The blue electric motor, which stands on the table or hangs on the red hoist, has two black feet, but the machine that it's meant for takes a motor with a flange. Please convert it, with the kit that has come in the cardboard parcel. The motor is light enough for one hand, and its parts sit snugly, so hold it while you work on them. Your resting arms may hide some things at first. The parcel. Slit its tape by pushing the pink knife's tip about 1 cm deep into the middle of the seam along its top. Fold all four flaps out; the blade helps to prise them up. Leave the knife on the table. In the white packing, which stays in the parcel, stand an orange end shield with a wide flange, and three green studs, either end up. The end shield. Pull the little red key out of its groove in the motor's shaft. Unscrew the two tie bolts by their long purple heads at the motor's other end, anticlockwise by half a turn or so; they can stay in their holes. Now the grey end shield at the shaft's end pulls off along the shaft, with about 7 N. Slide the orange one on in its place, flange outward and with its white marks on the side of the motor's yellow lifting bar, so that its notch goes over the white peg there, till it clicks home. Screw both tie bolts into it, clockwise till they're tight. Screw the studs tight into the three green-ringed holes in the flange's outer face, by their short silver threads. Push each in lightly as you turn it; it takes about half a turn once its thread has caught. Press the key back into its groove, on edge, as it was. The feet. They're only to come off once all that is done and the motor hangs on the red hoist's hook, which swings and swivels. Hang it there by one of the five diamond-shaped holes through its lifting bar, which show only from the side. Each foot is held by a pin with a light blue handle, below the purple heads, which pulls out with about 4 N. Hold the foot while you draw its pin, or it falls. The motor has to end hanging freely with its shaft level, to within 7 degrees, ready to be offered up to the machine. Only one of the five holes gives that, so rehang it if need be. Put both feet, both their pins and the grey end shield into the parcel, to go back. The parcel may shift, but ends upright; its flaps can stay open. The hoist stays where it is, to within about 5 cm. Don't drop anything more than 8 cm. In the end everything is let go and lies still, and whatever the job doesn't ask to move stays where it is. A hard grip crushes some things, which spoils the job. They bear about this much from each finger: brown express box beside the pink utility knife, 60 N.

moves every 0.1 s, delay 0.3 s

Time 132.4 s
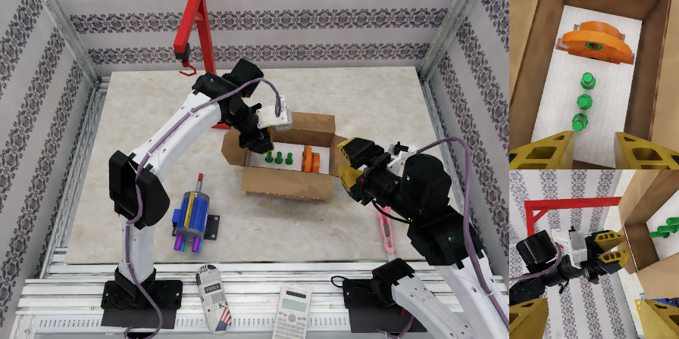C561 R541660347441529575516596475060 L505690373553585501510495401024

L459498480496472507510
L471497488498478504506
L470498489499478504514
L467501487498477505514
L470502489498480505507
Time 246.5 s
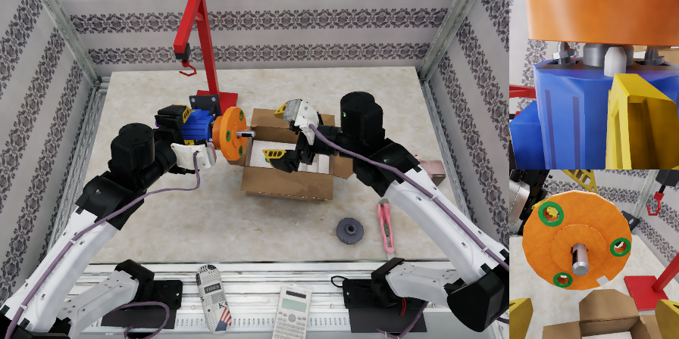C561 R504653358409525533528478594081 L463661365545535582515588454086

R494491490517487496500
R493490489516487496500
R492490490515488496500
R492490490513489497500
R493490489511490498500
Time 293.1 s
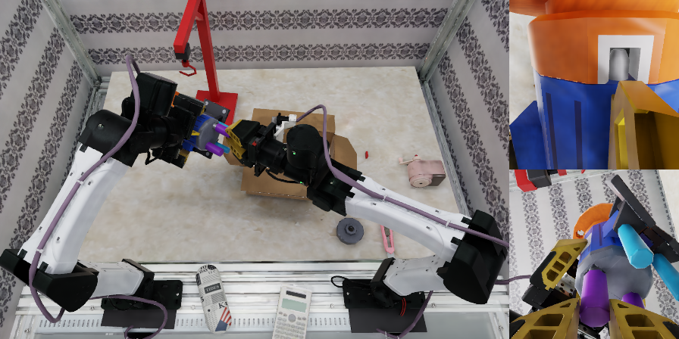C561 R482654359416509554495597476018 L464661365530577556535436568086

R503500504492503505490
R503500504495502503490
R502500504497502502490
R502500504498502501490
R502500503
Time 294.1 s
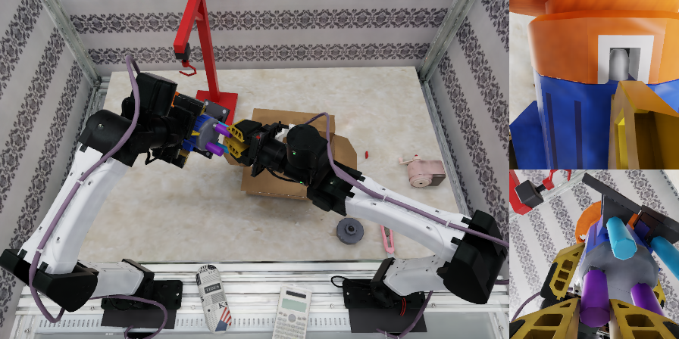C561 R482654359416509554481588456018 L464661365530577556535436568086

R501500501500501500514
R501500501500501500510
R501500501500501500509
hold
hold
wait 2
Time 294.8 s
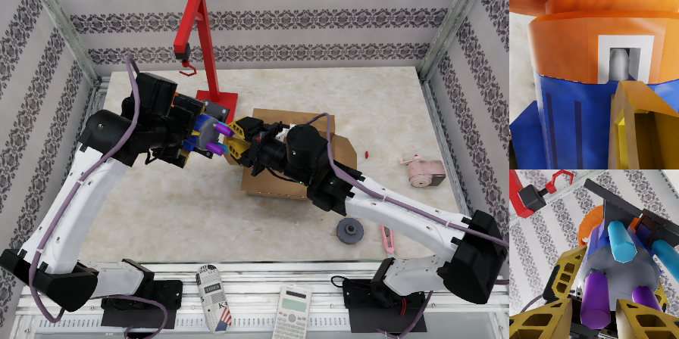C561 R483654359417509555480588456028 L464661365530577556534436569086

R501500498
R501500498519497488500
R501500498537496475500
R501500497553494465500
R501500498562493459500
R501500498566493456500
R501500497569493455500
R501500497570493454500
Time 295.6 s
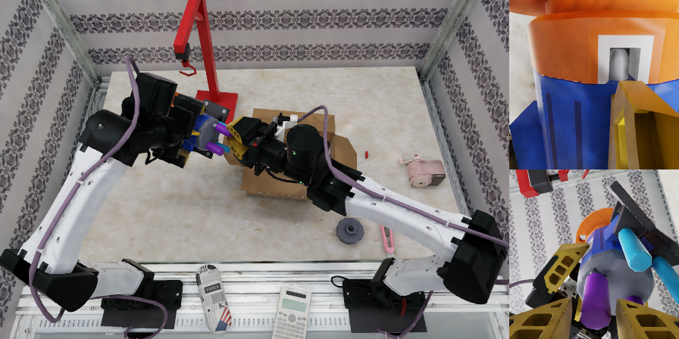C561 R483654359417509555501599485028 L464661365530577556534436569086

R501500498570493454500
R501499498552494466500
R501499498533496478500
R500499497518497488472
R500499497510498494472
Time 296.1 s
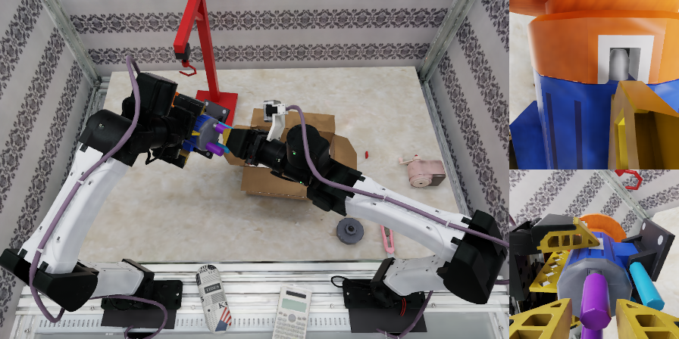C561 R483654359417509555545569557028 L464662365530577556535436569086

R501499498506499496483
R501499498504499497483
R501499498502499498483
R501499498
R501499498
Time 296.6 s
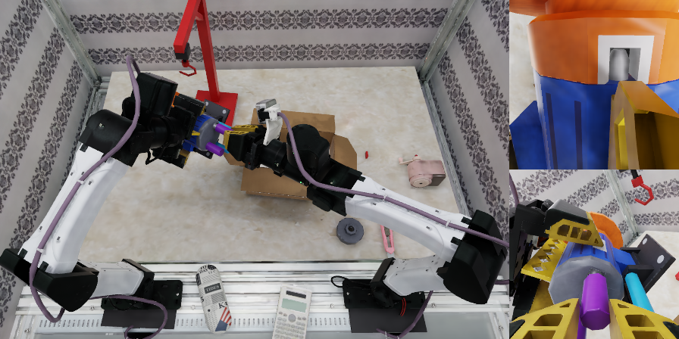C561 R483654359417509555552549570018 L464662365530577556535436569086

R501499498
R501499498
R501499498
R501499498
hold
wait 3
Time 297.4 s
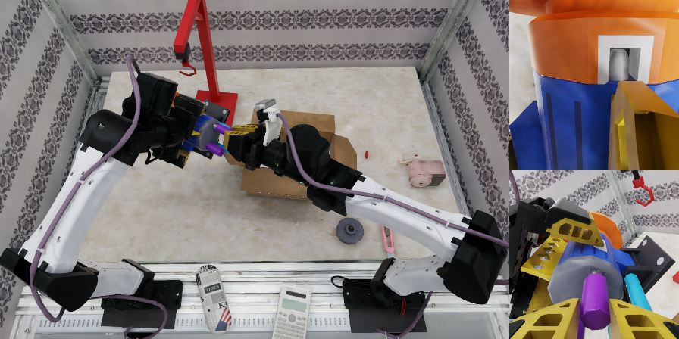C561 R483654359417509555553547571018 L464662365530577556535436569086

hold
R499499500
R497500501
R497500501
R498500501
R498499502
R498499502
R498499501
R497500501
R498500501
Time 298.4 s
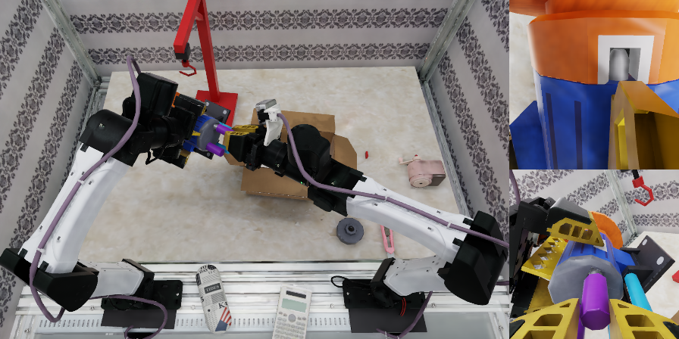C561 R483654359417510555553547571018 L464662365531577556535436569086

R498500502
R498500502
R498500501
R498500501
R498500501
hold
R500500500
hold
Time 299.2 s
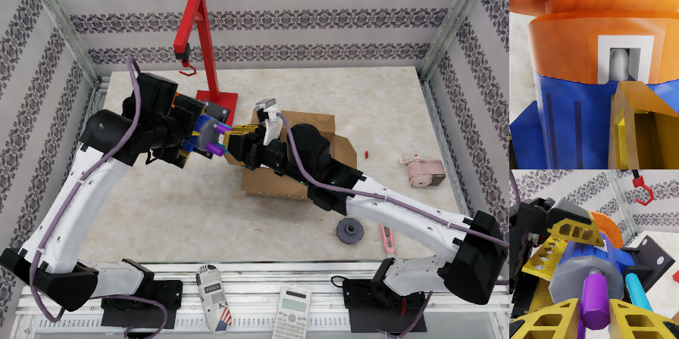C561 R483654359417510555553547571018 L464662365530577556535436569086

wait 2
R500500500491501506490
R500500500481502512490
R500500500473503517490
R500500500469503520490
R500500500468503521490
R500500499467503522490
R500500499466503522490
R500500499466503523490
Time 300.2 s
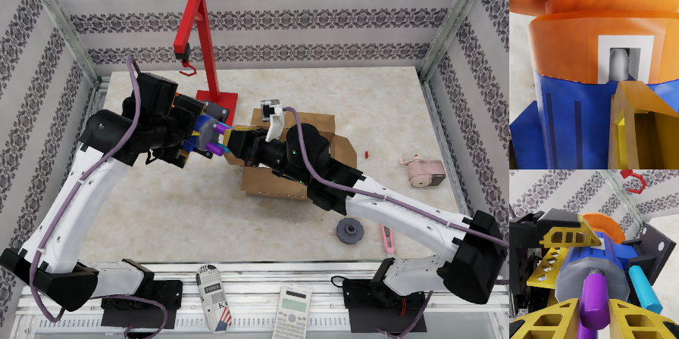C561 R483654359417510555545570555018 L464662365530577556535436569086

R500499499466503523490
R500499499466503523490
R500499499466503523490
R500499499466503523490
R500499499466503523490
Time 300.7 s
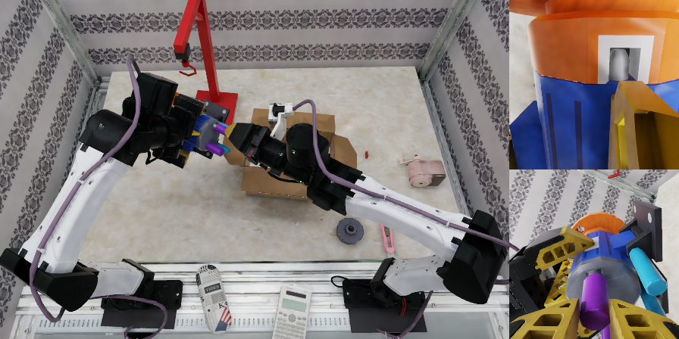C561 R483654360417510555525595520018 L464662365530577556535436569086

R500498499466503523490
R500499499466503523490
R501498498466503523490
R501498498476502517490
R501498498485501511490
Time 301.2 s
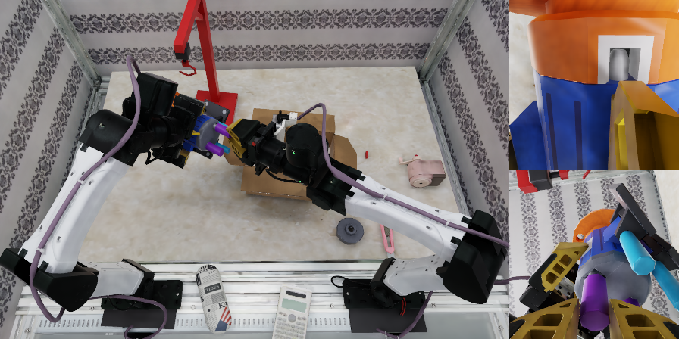C561 R483655360417511555498598479018 L464662365530577556535436569086

R501498499493501506490
R501498498497500503490
R501498499
R501498499
R501498499
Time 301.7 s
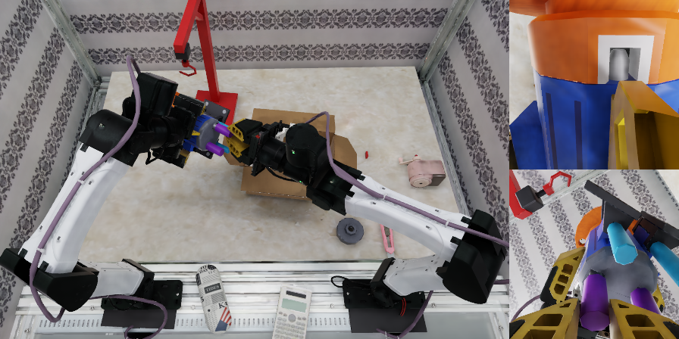C561 R483655360417511555482588456018 L464662365530577556535436569086

R501498498
R501498499
R501498499
R501498499
R501498499
R501498499
R501498499
R501498499
R500498498
R501498499
R501499499
hold
R500499499
R501499499
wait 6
R499499499500500500514
R499499499500500500510
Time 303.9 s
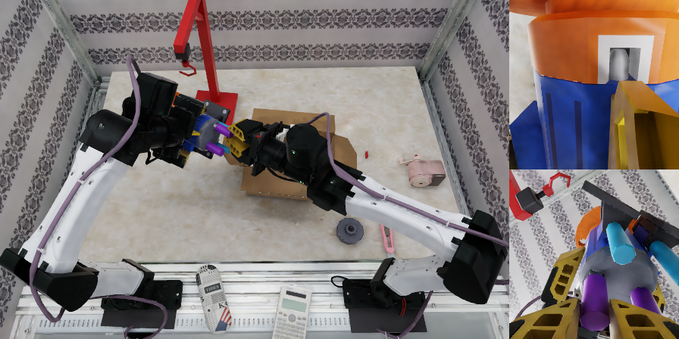C561 R483655359417511555481587455018 L464662365530577556535436569086

R500499499500500500508
R501503503
R500506504499502498500
R500507504499502498500
R501506503499502498500
R502506503499502498500
